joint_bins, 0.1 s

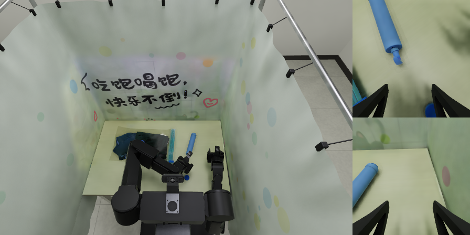R joints 5 3 -10 -116 -7 4 49, 413 -265 123, 89 -5 -45, -5 -100 0, 60. L joints 66 -6 -110 117 83 80 -28, 335 -75 96, 50 -31 -81, -60 -80 -6, 60. Camera -154 -36 1358, 56 2 -83, 1 -100 -2

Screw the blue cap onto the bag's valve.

128 128 128 128 128 128 128 154 130 128 129 128 124 121 106 151
